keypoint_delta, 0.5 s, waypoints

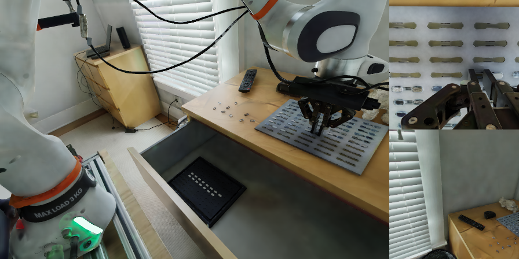R 295 387 430, -1 100 0, -65 -1 76, 14. Camera 407, -10 60 79, 99 16 0

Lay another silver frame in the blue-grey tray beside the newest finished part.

R501500500511500490493500510
